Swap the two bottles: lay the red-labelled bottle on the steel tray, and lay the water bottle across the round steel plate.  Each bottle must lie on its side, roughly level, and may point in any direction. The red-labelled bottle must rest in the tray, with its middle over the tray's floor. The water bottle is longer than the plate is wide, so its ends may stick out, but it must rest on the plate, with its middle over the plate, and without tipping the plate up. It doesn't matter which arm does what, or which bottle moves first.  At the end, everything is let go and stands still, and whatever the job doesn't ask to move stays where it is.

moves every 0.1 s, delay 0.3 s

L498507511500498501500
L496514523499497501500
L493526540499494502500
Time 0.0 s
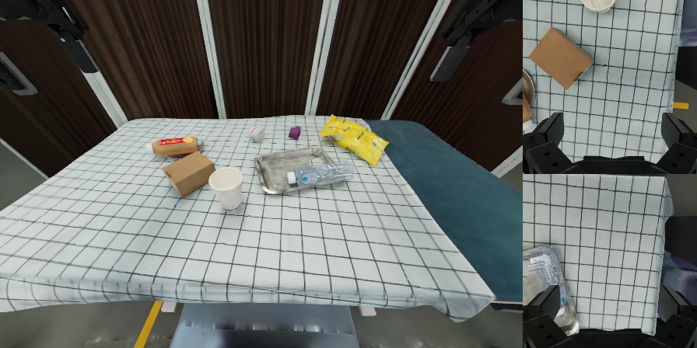C542 R559519301499600498497498400085e556433184 L435515309501600503497503400085e431434188

L490536554497491503500
L489543564496490504500
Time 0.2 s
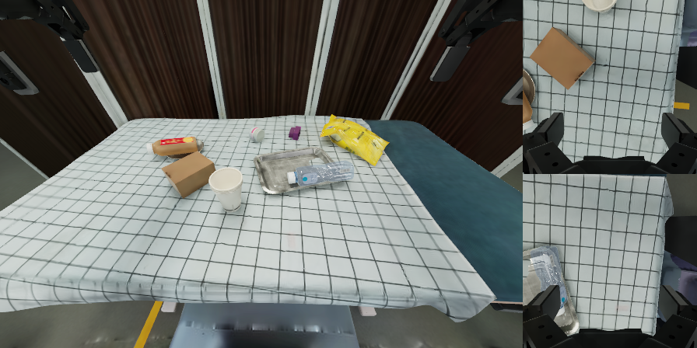C542 R559519301499600498497498400085e556433184 L435515311501600505497505400085e431433190

L488546569495490505500
L488548572494490505500
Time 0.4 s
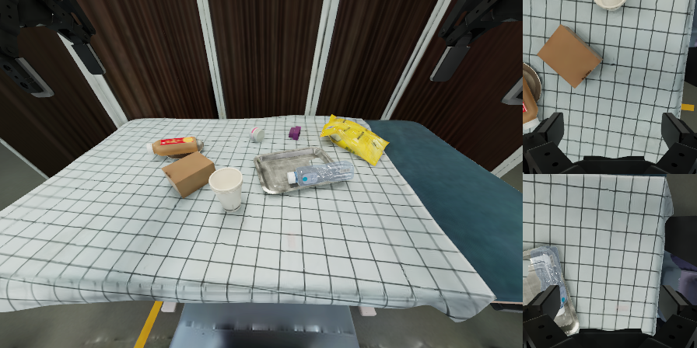C542 R559519301499600498497498400085e556433184 L434519316501600506501506400085e432430196

L488548574494489505500
L488548575495489505495
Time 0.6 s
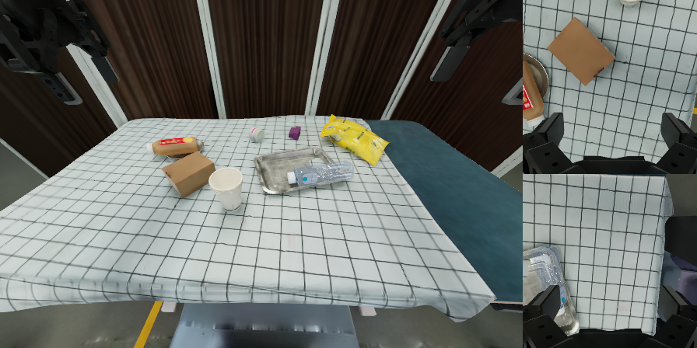C542 R559519301499600498497498400085e556433184 L432524325500600505506505400085e432427207

L487547575496489505495
L488547575496490505495
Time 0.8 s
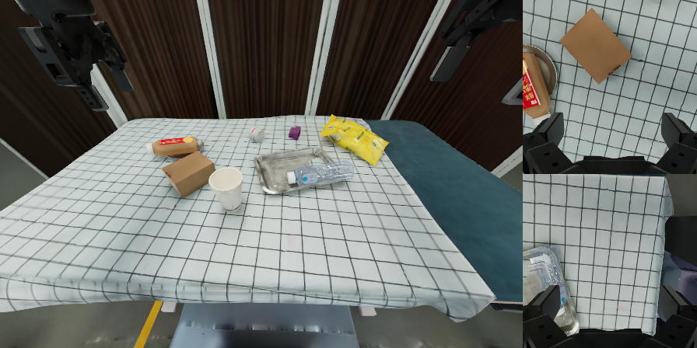C542 R559519301499600498497498400085e556433184 L431530334498600503511504401085e433425220

L488547575496490505500
L488549574496489505500
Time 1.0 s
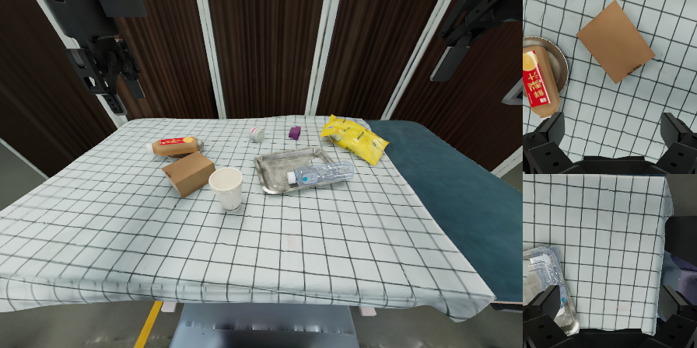C542 R559519301499600498497498400085e556433184 L429536343496600502516503401080e433425233

L488552573497489505500
L488554564497490504500
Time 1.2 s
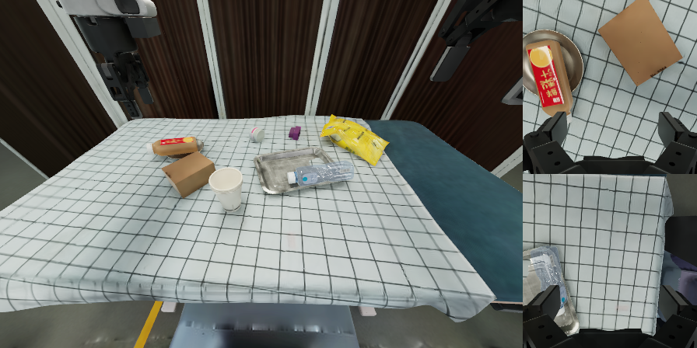C542 R559519301499600498497498400085e556433184 L427542353494600500521502402079e432427245

L488555555498491504500
L489549539498492504500
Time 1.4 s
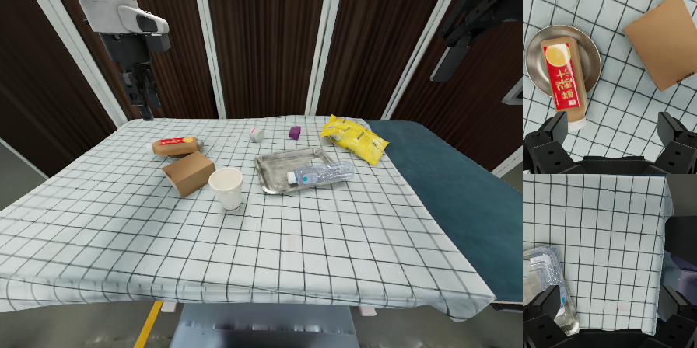C542 R559519301499600498497498400085e556433184 L426548362492600498526501403079e432431256

L490542526499494504500
L493528516499496503500
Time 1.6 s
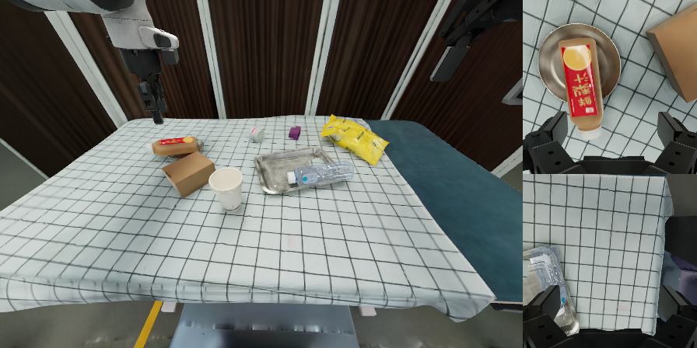C542 R559519301499600498497498400085e556433184 L425555369491600497530500405079e432436266

L495516511500498503500
L496507508
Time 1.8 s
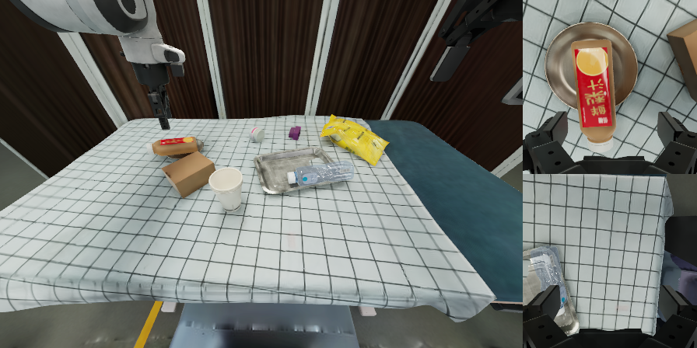C542 R559519301499600498497498400085e556433184 L424562373490599496533499406079e431440272

L497503507
L497503505
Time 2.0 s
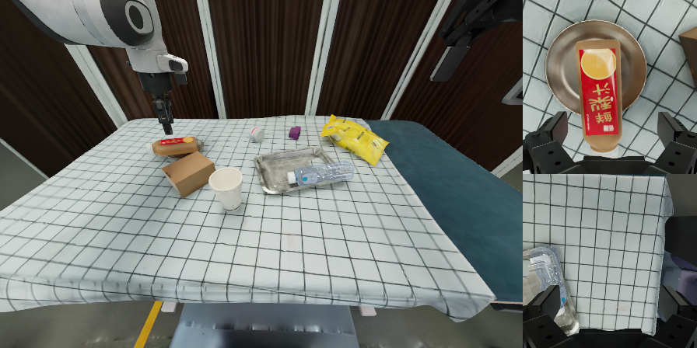C542 R559519301499600498497498400085e556433184 L423565374490599495534499406079e431441275

L497504504
L498505503
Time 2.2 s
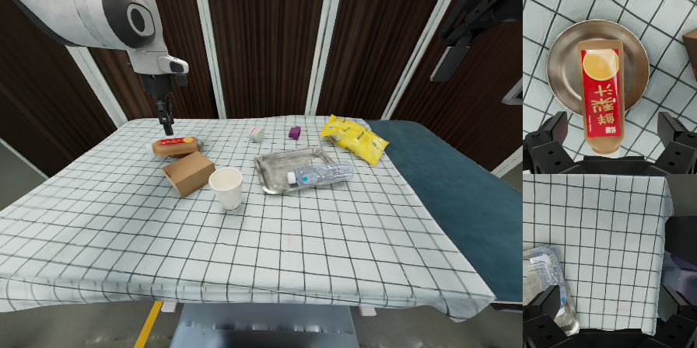C542 R559519301499600498497498400085e556433184 L423565375490599495534499406079e431442275

L499505503
L500504503
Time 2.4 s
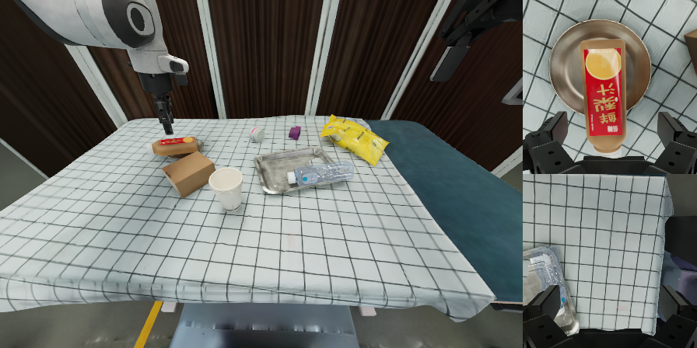C542 R559519301499600498497498400085e556433184 L423564375489599495534500406079e431442275

L500502502
hold
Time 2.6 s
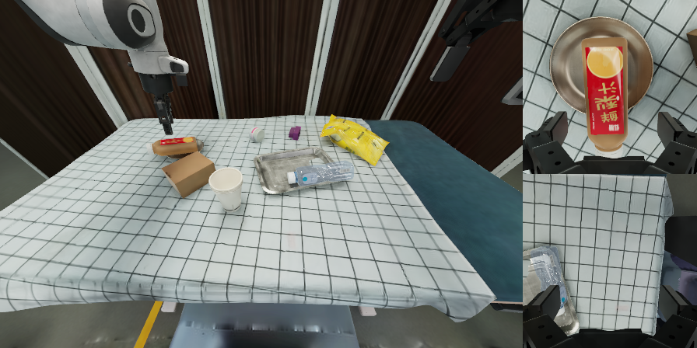C542 R559519301499600498497498400085e556433184 L423565375488599495535500406079e431442276

hold
hold
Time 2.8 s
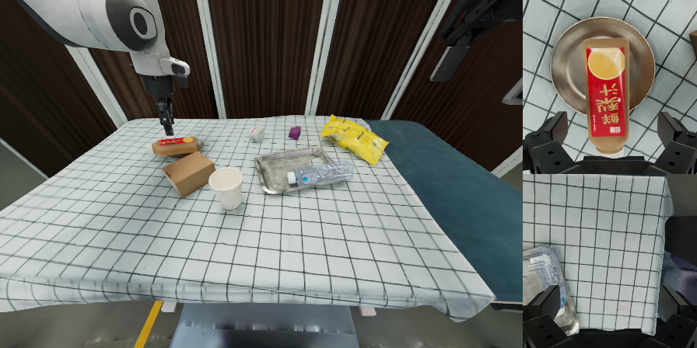C542 R559519301499600498497498400085e556433184 L423566376488599495535500406079e432443277

hold
hold
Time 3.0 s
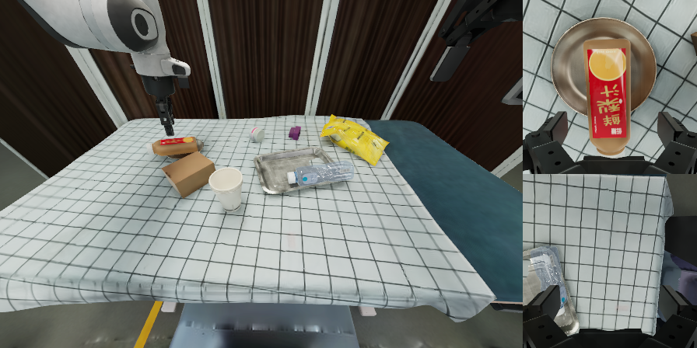C542 R559519301499600498497498400085e556433184 L423566376487599495535500406079e432443277

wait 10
L499513498500499499500
L497527498500498499500
L495543498
L494555498500497499500
L494552499
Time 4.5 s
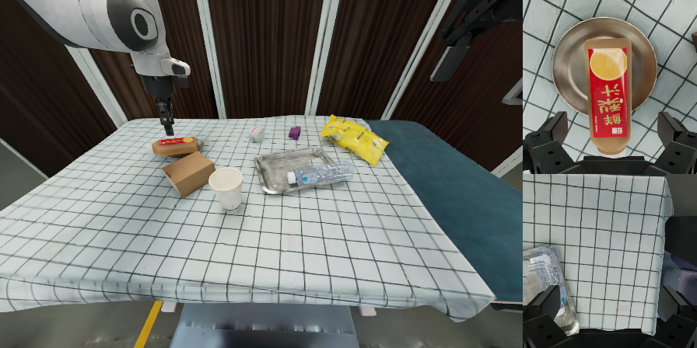C542 R559519301499600498497498400085e556433184 L422567376488599496535500406079e431443277

L495544500
L497527502
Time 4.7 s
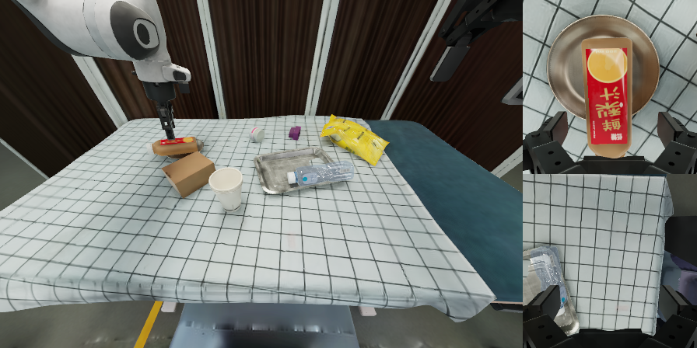C542 R559519301499600498497498400085e556433184 L422573375488599495536500407079e431445280

L498513503
L498505504
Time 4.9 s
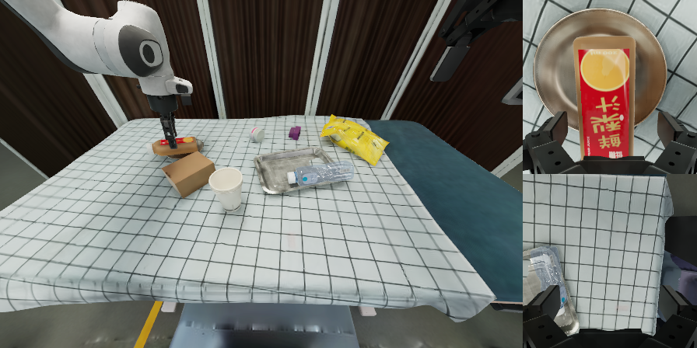C542 R559519301499600498497498400085e556433184 L421581375488599495536499407079e431448283

L498501505
L498501504500498500460
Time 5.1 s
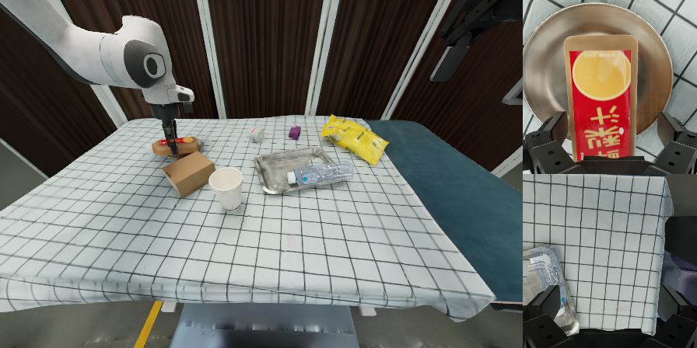C542 R559519301499600498497498400085e556433184 L421584374488599495536499407079e431450284

L498502504500498500460
L498502503500499500460
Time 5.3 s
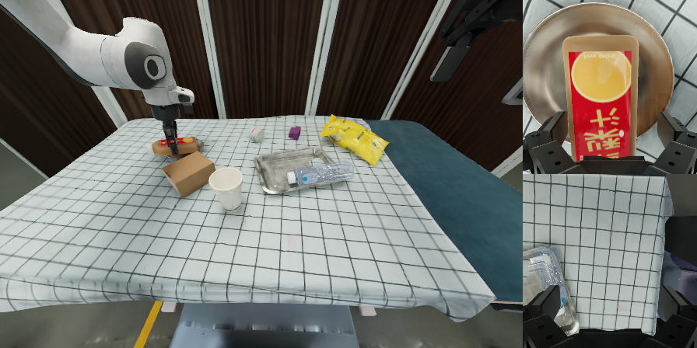C542 R559519301499600498497498400085e556433184 L421584374488599495536499407079e431450284

L499503502500499500460
L500503501500500500460
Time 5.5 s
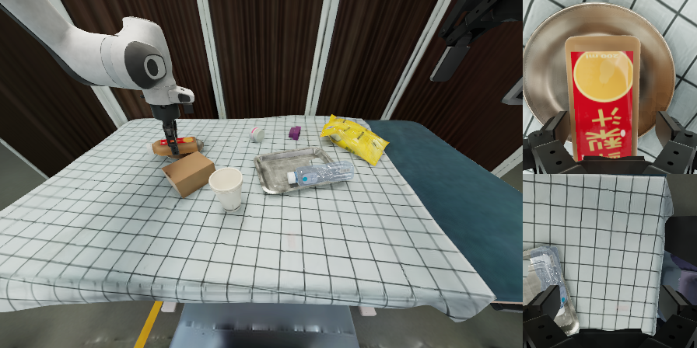C542 R559519301499600498497498400085e556433184 L421583375488599495537500407066e431450284

L500504500499500500460
L501504500499500500460
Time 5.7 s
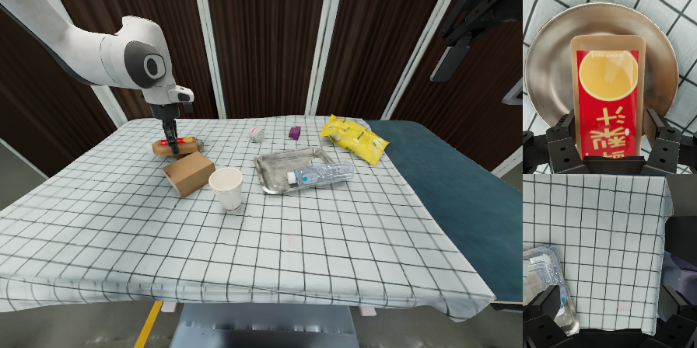C542 R559519301499600498497498400085e556433184 L420583376488599495537500407049e431450284

L501504500499500500460
L501504500
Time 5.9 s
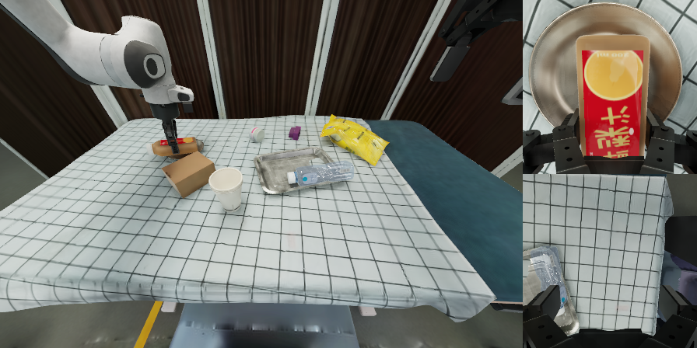C542 R559519301499600498497498400085e556433184 L420583376488599495538500407049e431450284

L501504500
L501504500
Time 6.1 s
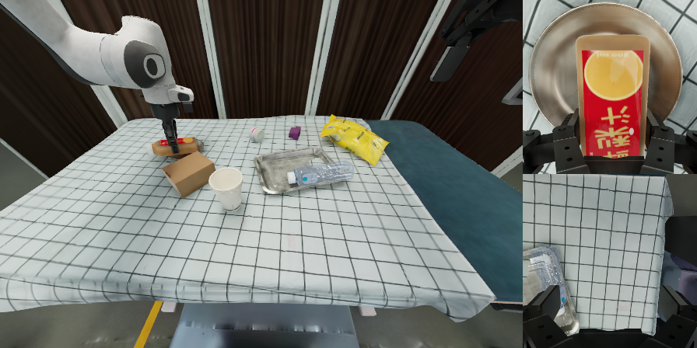C542 R559519301499600498497498400085e556433184 L420583376488599495538500407049e431450284

L501504500
L501504500
L501504500
L501504500
L501504500
L501504500
L501504500
L501504500
L501504500
L501494500
L501484500
L508466498499501499490
L515448497
L535441493500502498490
L553440489501503497490
L569454483500503497490
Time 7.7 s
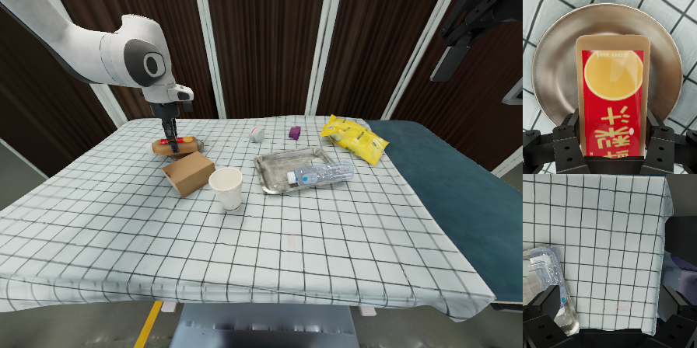C542 R559519301499600498497498400085e556433184 L421580376488599495538500407049e431449283

L578469477500503497490
L580481473499503497490
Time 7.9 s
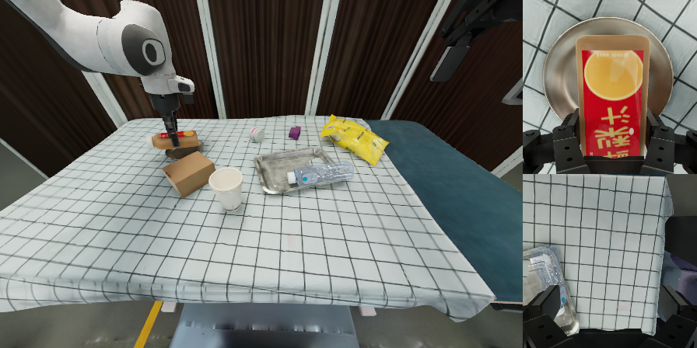C542 R559519301499600498497498400085e556433184 L426573377488599496536501407049e432446281

L578488473499503496490
L575488474499503496490
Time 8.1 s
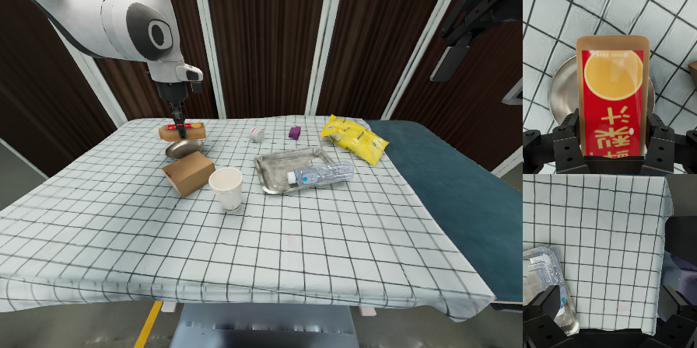C542 R559519301499600498497498400085e556433184 L437568377489599497534501406049e435444278

L573487476500502496490
L572486477500502497490
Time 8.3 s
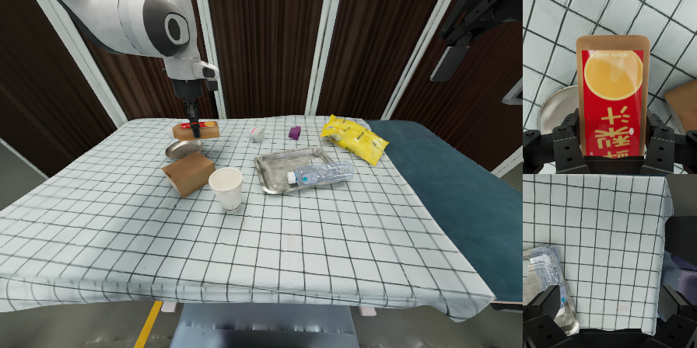C542 R559519301499600498497498400085e556433184 L450569374490600497532501405049e438443277

L572485478501502497490
L573486479501503497490
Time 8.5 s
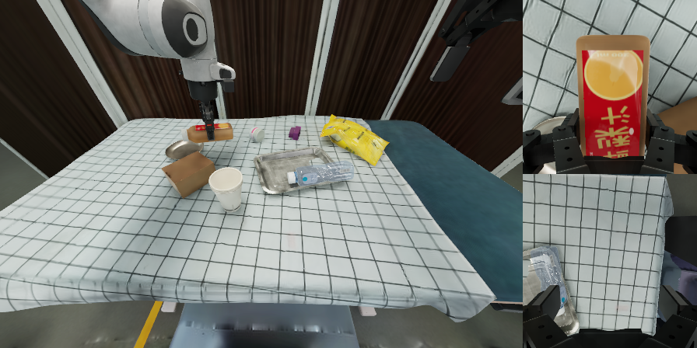C542 R559519301499600498497498400085e556433184 L461569372492600497531500405049e441443276

L574486481501503496490
L574486484501503496490
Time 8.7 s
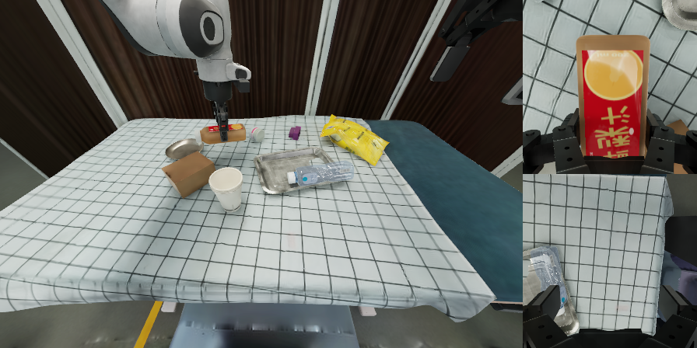C542 R559519301499600498497498400085e556433184 L472569370493600498529500404049e444443276

L575487487501502496490
L575490489501502496490
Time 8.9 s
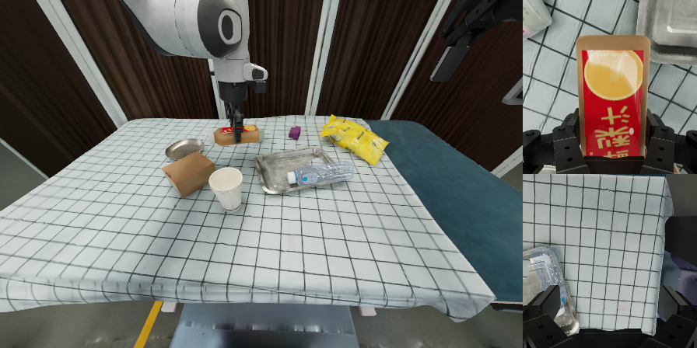C542 R559519301499600498497498400085e556433184 L483568366494600498528500404049e447443275

L576492490500502496490
L574502490499502497490
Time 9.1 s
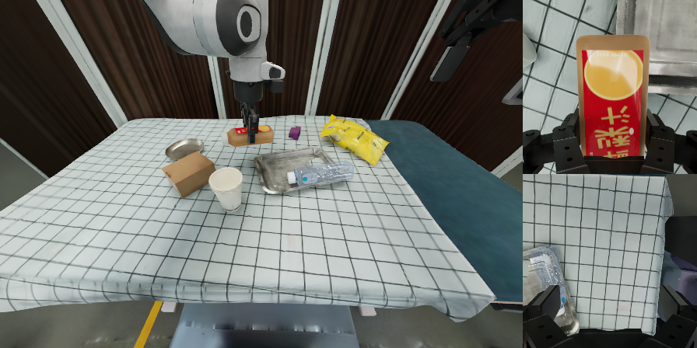C542 R559519301499600498497498400085e556433184 L494567364495600499526501403049e450443274

L572511491499503497490
L555524493499502498490
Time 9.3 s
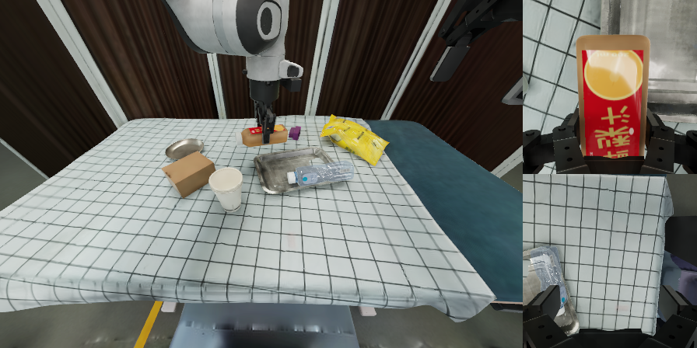C542 R559519301499600498497498400085e556433184 L505567362497600500525501403049e454445275

L539534497
L522532501
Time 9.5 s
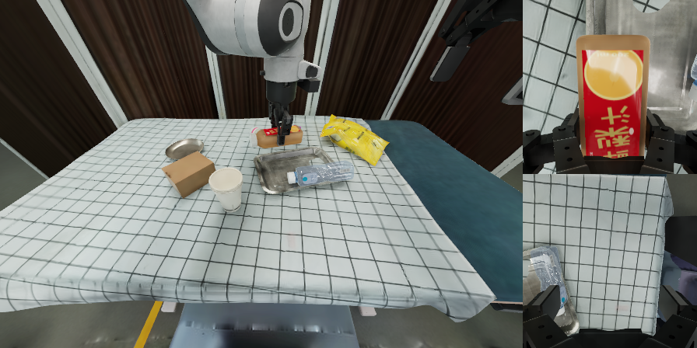C542 R559519301499600498497498400085e556433184 L515569360498600501523501403049e457447276

L511526506
L505512508
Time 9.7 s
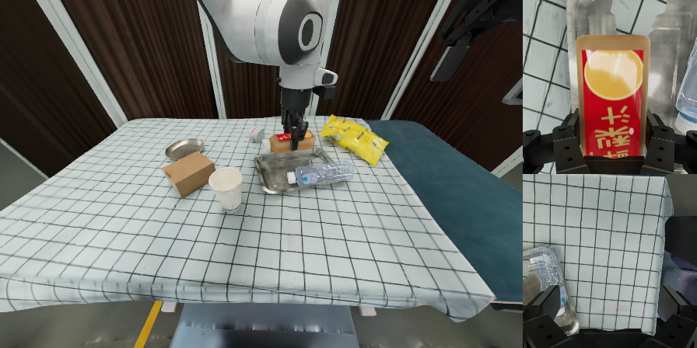C542 R559519301499600498497498400085e556433184 L523574358499600499523499403049e461451278

L504499508
L504491507
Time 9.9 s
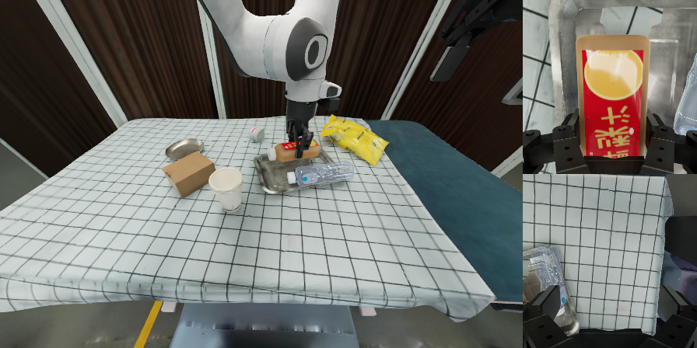C542 R559519301499600498497498400085e556433184 L524581357499600498523498403049e463454280

L504487506503501499490
L503489503
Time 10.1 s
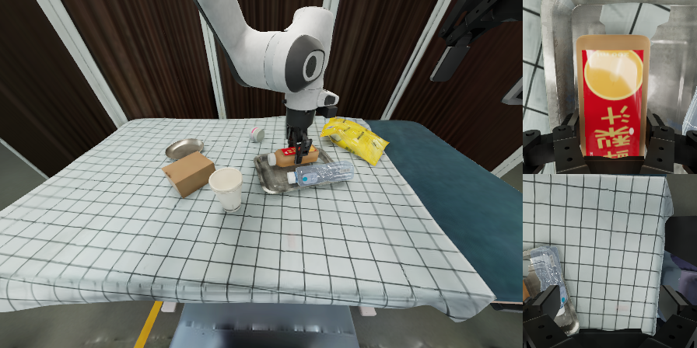C542 R559519301499600498497498400085e556433184 L524584358499600497523498403049e463456282

L501492500
L499495497
